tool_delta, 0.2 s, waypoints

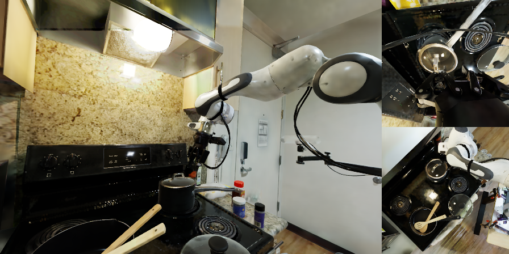R 16 178 708, -28 95 -16, 51 1 -86, 52. Camera 373, 0 -1 100, 100 -5 0

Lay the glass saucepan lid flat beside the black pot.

R487466509500505500499
